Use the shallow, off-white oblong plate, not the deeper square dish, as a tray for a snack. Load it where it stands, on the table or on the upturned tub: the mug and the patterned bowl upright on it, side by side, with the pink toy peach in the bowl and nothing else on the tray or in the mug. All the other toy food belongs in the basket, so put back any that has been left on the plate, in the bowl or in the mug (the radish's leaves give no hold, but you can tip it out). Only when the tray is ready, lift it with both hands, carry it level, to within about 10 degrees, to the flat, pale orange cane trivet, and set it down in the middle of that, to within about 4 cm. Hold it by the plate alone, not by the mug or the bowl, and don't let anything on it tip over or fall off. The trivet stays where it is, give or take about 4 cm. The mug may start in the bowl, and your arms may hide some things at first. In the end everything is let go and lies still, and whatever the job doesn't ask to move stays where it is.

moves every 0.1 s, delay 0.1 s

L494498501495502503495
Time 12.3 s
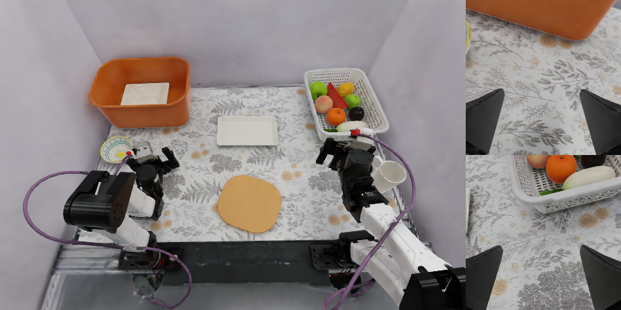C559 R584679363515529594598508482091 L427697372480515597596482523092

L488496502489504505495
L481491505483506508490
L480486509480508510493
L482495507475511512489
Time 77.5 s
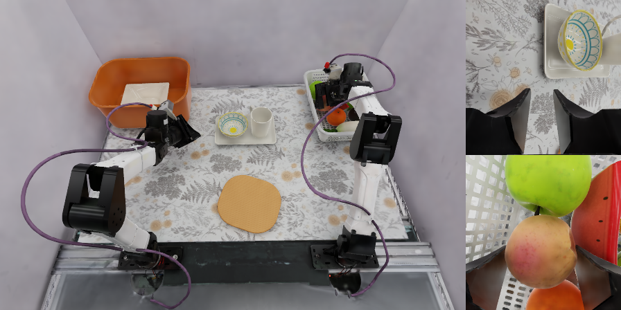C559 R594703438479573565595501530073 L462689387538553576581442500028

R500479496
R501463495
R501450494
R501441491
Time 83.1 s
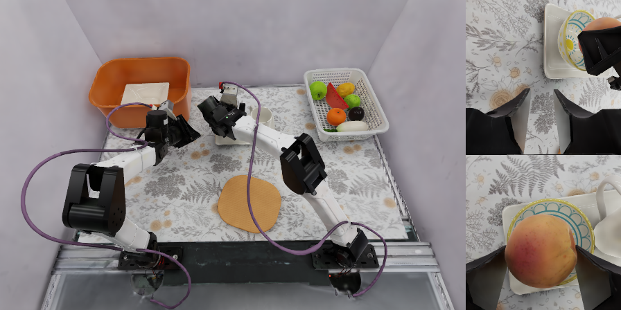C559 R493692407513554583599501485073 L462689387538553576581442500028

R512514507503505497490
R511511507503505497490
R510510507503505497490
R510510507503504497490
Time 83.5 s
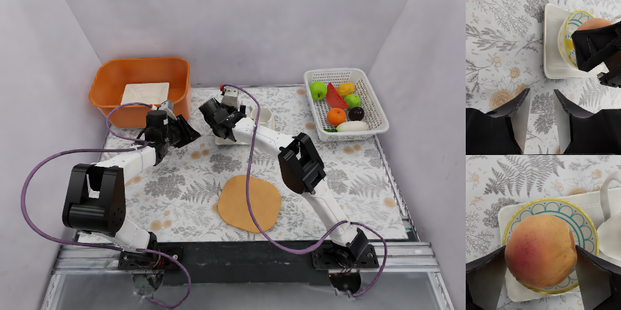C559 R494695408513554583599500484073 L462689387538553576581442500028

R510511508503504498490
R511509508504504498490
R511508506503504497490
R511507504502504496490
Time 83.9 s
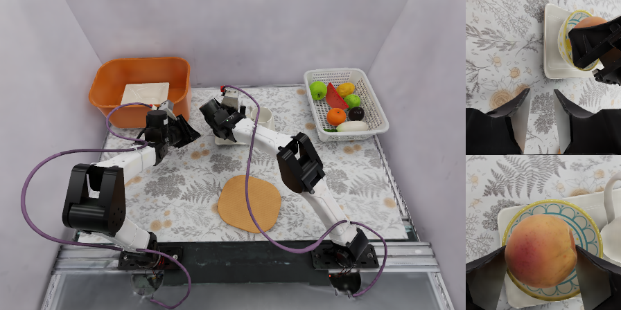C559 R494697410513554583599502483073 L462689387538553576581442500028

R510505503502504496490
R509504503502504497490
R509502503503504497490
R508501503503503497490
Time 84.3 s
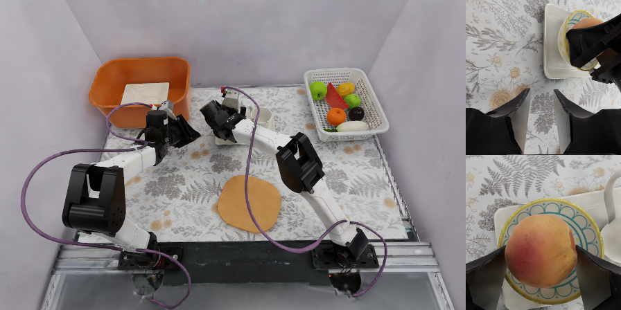C559 R495698410515553583598501482073 L462689387538553576581442500028

R507501502502503498490
R506502501
R504501500
R502501499
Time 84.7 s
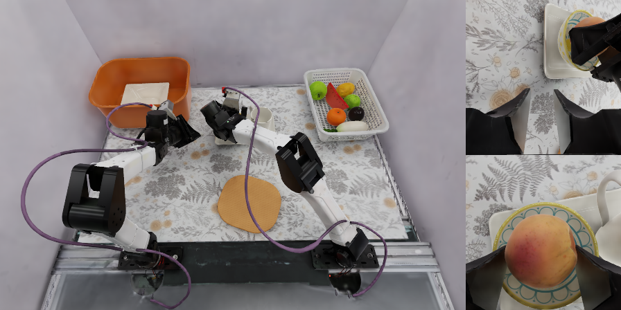C559 R497698411518551584598499480073 L462689387538553576581442500028

hold
hold
hold
R498499499
R498499499
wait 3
R499499500500499500514
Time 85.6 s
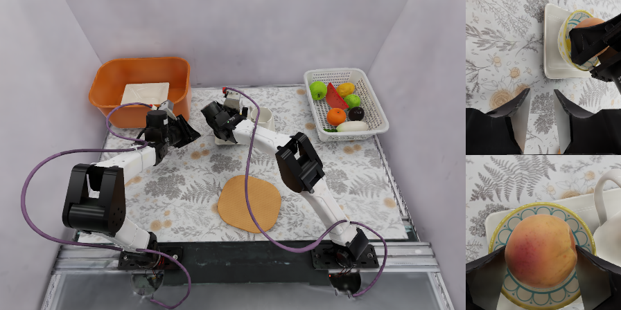C559 R497699410518551584598499479073 L462689387538553576581442500028

R499499500500499500510
R499499500500499500509
hold
hold
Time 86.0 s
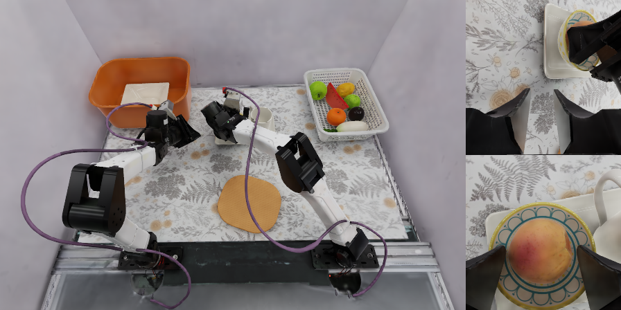C559 R497699410518551584598499479083 L462689387538553576581442500028

hold
R499491495
R497482490
R496468482
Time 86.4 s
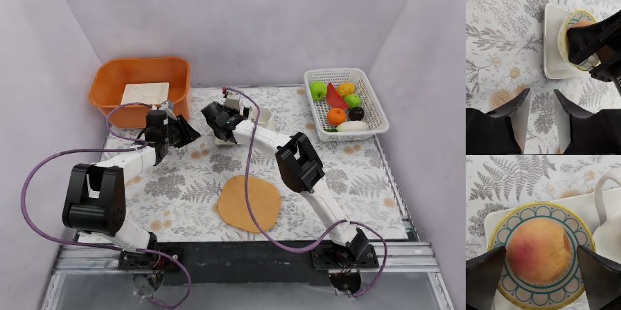C559 R497699410519552583598497480083 L462689387538553576581442500028

R495452475
R494446473
R493445476503501503500
R497456485503502503500
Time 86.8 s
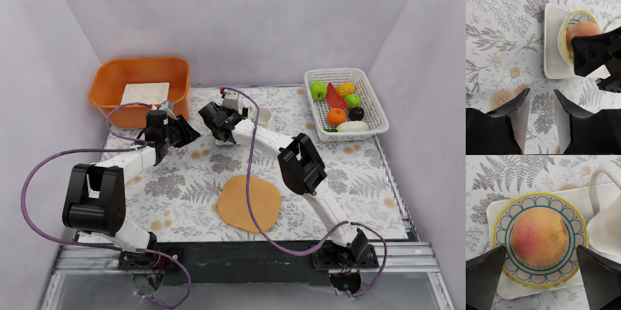C559 R495692404517553583598496483083 L462689387538553576581442500028

R500468493503503503500
R503476497502504502500
R502477498503504503500
R501477499504503503500
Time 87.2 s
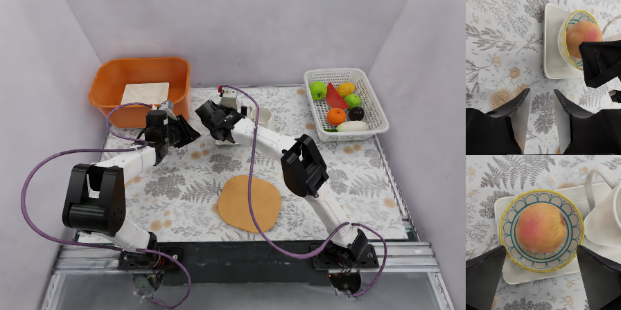C559 R495689402518553583598495482083 L462689387538553576581442500028

R501479499504503503500
R501481499503502503500
R500482499503502503500
R498485499502501502500
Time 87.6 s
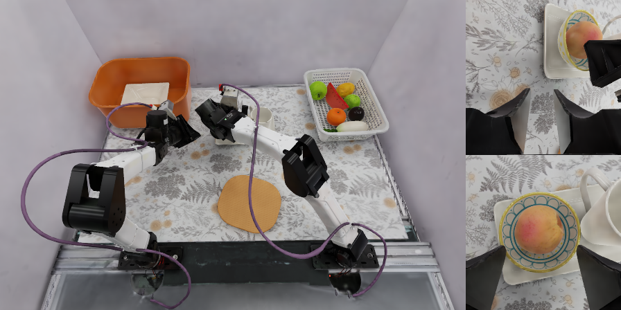C559 R496686402519552583598498479083 L462689387538553576581442500028

R498490499
R498498499
R500505498
R501506499
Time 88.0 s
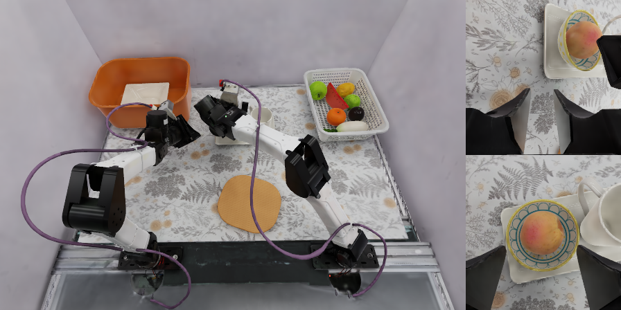C559 R495683402518551584598499479083 L462689387538553576581442500028

R500506500
R500506500
R500506500
R500505500
R500505500
R500505500
R500505500
R500505500
R500505500
R500505500
R500505500
R500505500
R504499492498498502500 L505504503
R508493485496497504500 L510508506501499500500
R515483476494495508500 L515513511502498500500
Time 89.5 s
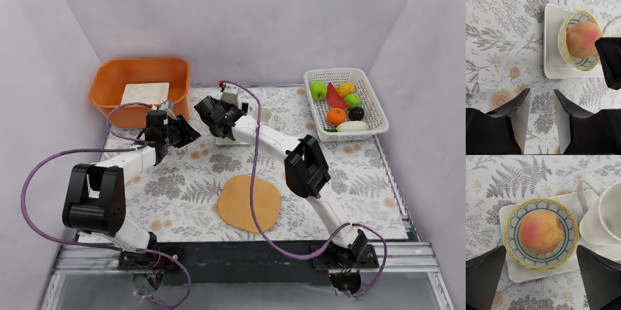C559 R497687400520553582598495480083 L462689388538553576581442500028

R517462474495494514500 L519518514503497500500
R518451474496494518500 L520519514503496499500
R524455483496494520500 L515514512503496499500
R533470493494494520500 L510510511503496499500
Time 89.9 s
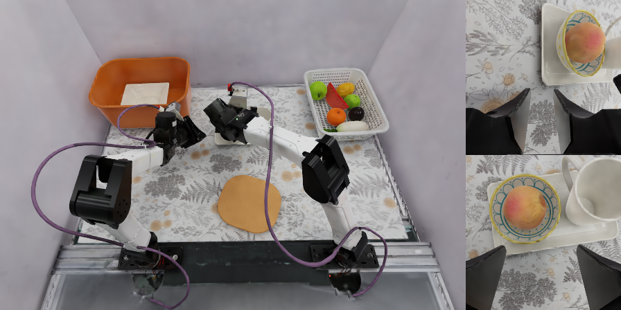C559 R505676390508561579599505486083 L468694391537552577581442500028

R539486499492494518500 L508508509502496499500
R527493502494494514500 L506508506501497499500
R523493503495492514500 L505507503
R522491505496490514500 L503505502
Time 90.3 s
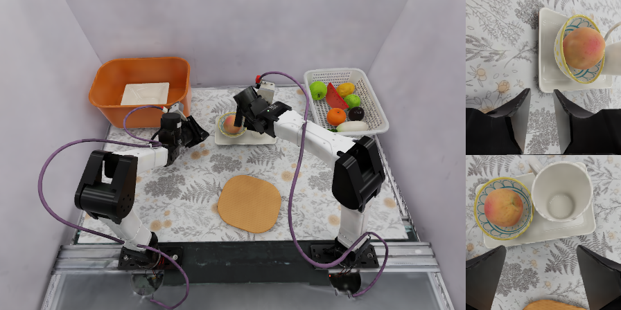C559 R518676390501568573598515485083 L469695393536550579581441500028

R528491505495489515500 L503505502
R524487507498491513500 L503506501
R526485509498491513500 L503506501
R524487506498489513500 L502506500
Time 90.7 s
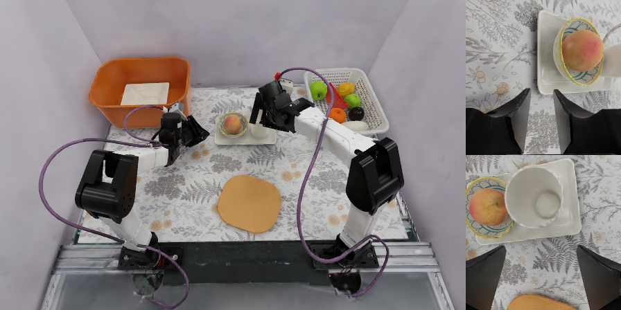C559 R530676392492573568596524487083 L470695393535550579581441501028

R528489505497488514500 L501504500
R523490505498490512500
R524491508498489513495
R522493508497487514495
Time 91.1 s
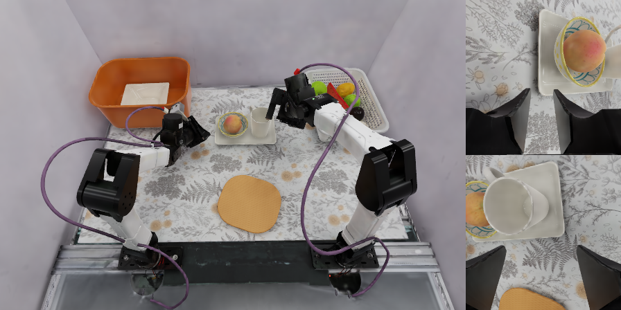C559 R542676395482575564594532488080 L470695393535550579581441501028

R526497508496486516500 L500502498
R520496507497488513500 L500502498
R512509512495488513482 L500502498
R500521517493486515482
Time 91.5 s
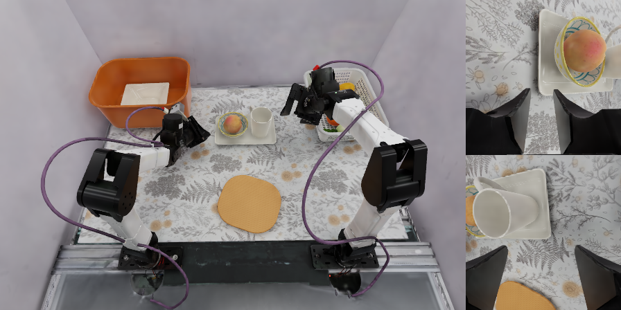C559 R552676397473575560591541490074 L470696393535550579581441501028

R494525519493485516487
R492527519493487515479
R492519518496489513480
R485510518499490512485
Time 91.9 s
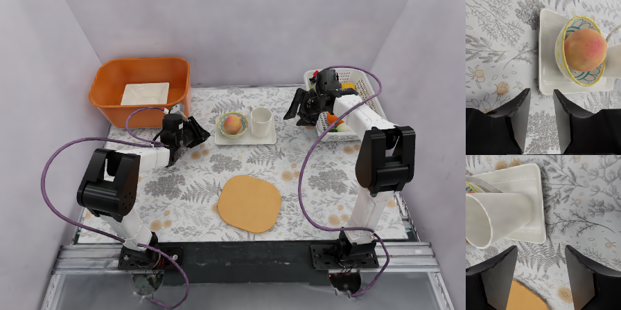C559 R552688402460577549586550491042 L470696393535550579581441501028

R484507515500491511500
R486505513501492510500
R489503512501493508500
R490500512502494507492
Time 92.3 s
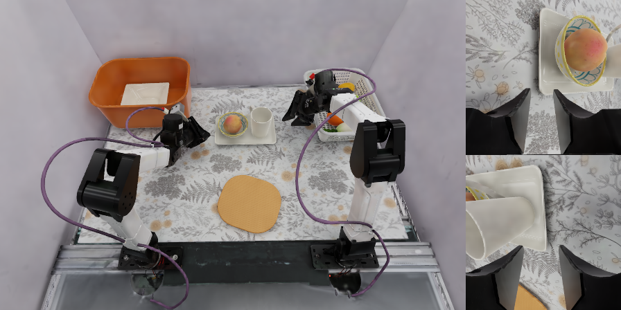C559 R549693405453576544583555493040 L470696393535550579581441501028

R491499512503494507492
R492500511503495507494
R492501511502495507500
R492501512503495507500
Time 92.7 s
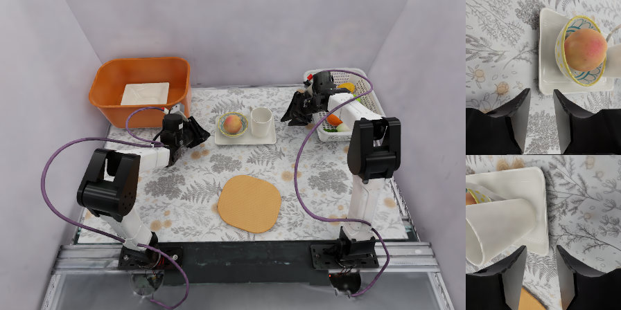C559 R548695406451576542582557494034 L470696393535550579581441501028

R492498512503495506500
R493496509503496506500
R494493509504496505500
R495493507504496505500
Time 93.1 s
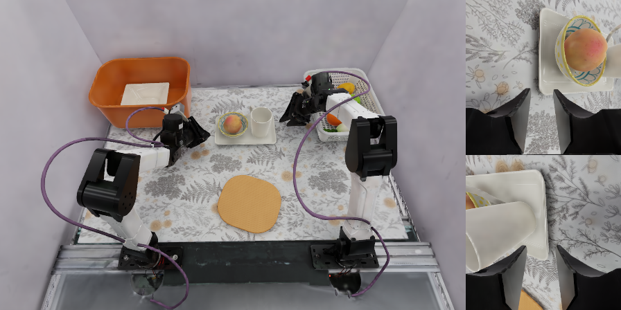C559 R547696407449575542581558494034 L470696393535550579581441501028

R495493507504496505500
R495493507504496505500
R496494507504497504500
R498497505503498503500
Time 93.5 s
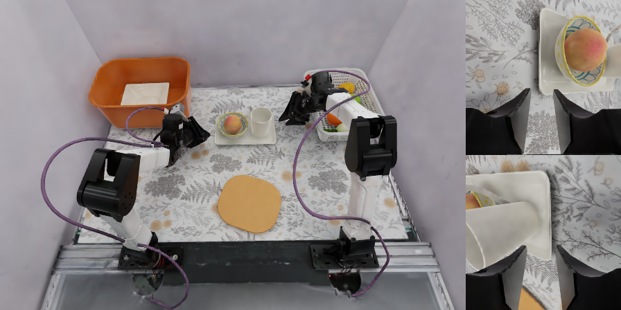C559 R546695408446573542580560497034 L470696393535550579581441501028

R500499503
hold
hold
hold
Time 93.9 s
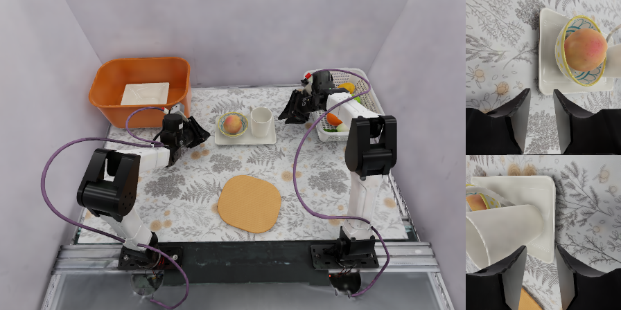C559 R546694409444571543578562499034 L470696393535550579581441501028

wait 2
R499509501 L504508505
R498517502 L507516511
R495529504499500499494 L512525518
R493536503498500499494 L514526523
R494536501498501499495 L513514526504499499500
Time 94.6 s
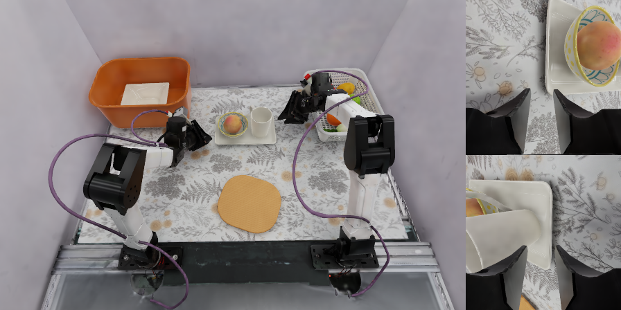C559 R546699411444571543578562500029 L472707393535555576582443504028

R491531501 L513499530507499498500
R488524501 L512492529508499498500
R488517501 L510492525506499498500
R488515500498501499495 L510496520504499498495
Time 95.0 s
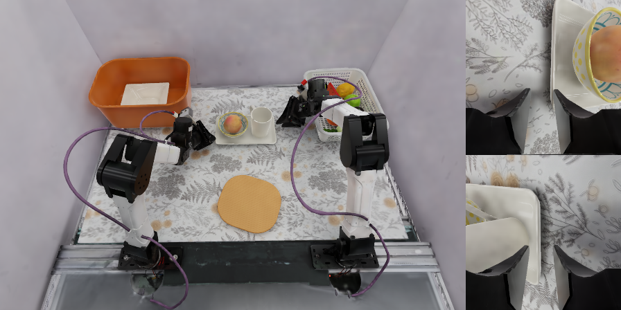C559 R544707413443571543578562501028 L475710399535553577582443502028

R491512501498502499495 L508496518504499498495
R492511501498503499500 L508497518503499498500
R492509502498503499500 L508497517503499498500
R490507503499503499493 L508499515502499498493
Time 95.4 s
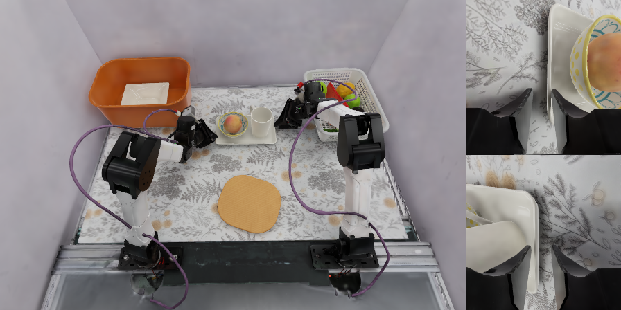C559 R542709413443571542578562501024 L476710402535552578582442501024

R490506503499503499493 L508501513502499499493
R491505503499503499495 L508501512501499499495
R493503503499503499500 L506499510
R495501503499503499500 L504499508
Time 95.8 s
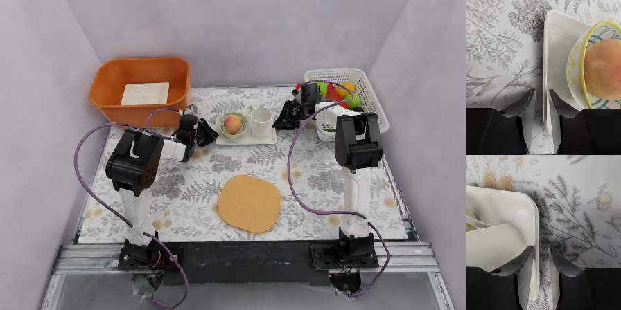C559 R541711413443571542578562500018 L478710404535551579582442501017

R496500502499503499500 L502500506
R496500502499503498500 L502500506
R496501501499502498500 L502499506
R496500500 L502499505
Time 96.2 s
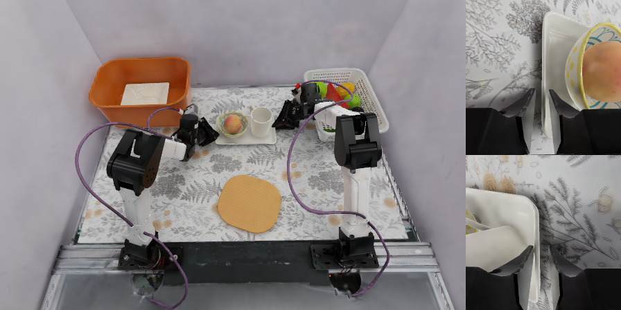C559 R540711414444571543579562500018 L478710405535550579581442501017

R498501499 L501500503
R500502498
R502502499
R501501498
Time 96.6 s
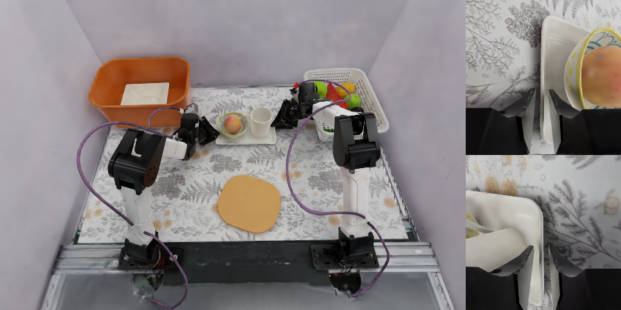C559 R539711414445572543579561499018 L479710405535550579581442501017

R501501498
R501501498
R501501498
R501501498
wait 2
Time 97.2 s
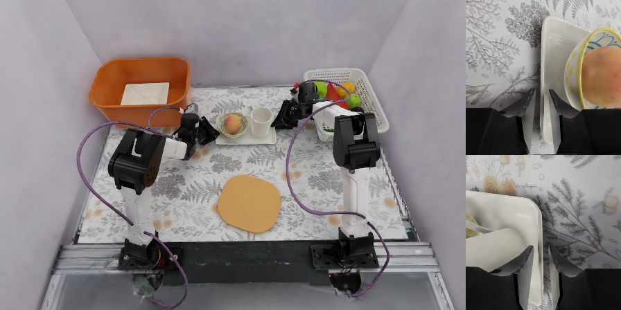C559 R539711414445572542579561498018 L479710405535550579581442502017

hold
hold
hold
R500500500500500501482 L500500500500500500483
R500500500500500501482 L500500500500500500483
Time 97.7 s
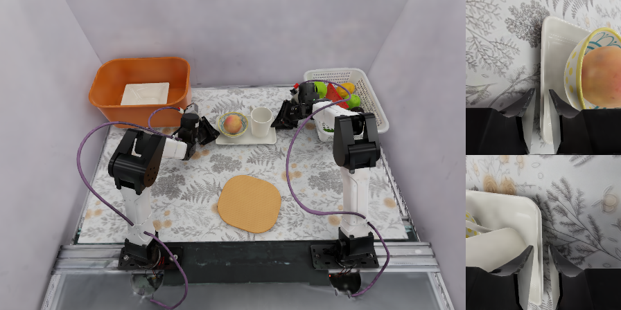C559 R539711414445572542579561498007 L479710405535551579581442502007

R500500500500500501490 L500499500501500500491
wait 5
R500495499 L500494499
R499489498501500500497 L500489498
R500480496502500500497 L500480496502500500496
R500471493503500500497 L499471493503500500496
R501464489504500500497 L499463489504500500496
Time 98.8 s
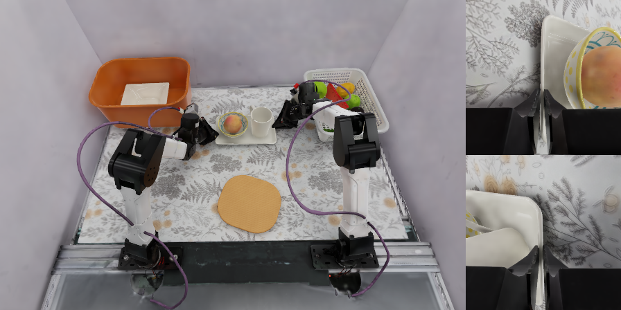C559 R539711413445572542579561498004 L479710404535552578581442502005

R501456485505500501497 L500455485505500500496
R501453488506501501497 L499453489507500500496
R500450495508501501497 L499452496509499499496
R499451503510501501497 L498454504511498498496
